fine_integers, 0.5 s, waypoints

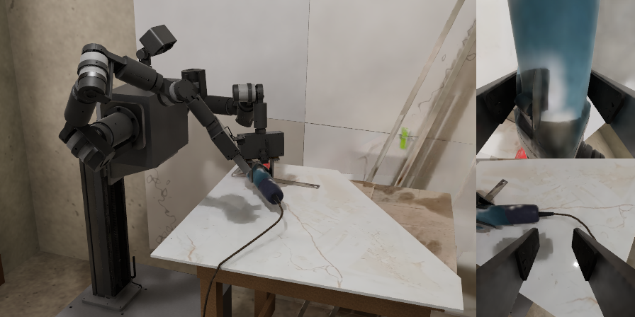R 429 -199 209, 50 30 -81, 50 -86 0, 38. L 410 40 77, 7 -11 -99, -82 -57 1, 66. Camera 946 -1679 806, -32 88 -34, 94 34 0
42912,-19873,20937,-27469,-7411,-8793,3776,41010,4036,7706,27279,-14164,1662,6565

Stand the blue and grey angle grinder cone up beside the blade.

43011,-19902,20881,-27499,-7357,-8822,3746,41234,5180,7506,27319,-6200,598,4468
